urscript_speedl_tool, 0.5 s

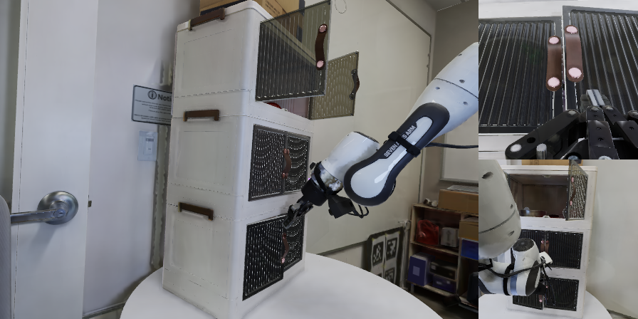R 159 206 809, -48 79 37, -62 -1 -78, 0. Camera 440, 0 2 100, 100 -6 0

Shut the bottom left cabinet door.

speedl(in_tool([-0.024, 0.000, 0.018, 0.00, 0.00, 0.00]), a=5)
rq_move(255)
